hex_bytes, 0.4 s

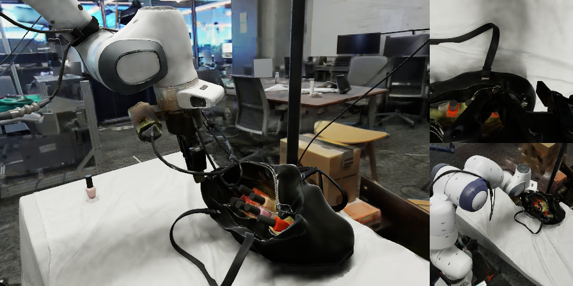R -53 270 621, 12 98 17, -35 -11 93, 50. Camera 421, -1 31 95, 100 4 0

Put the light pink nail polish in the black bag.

A229F08377AC98BA936A2
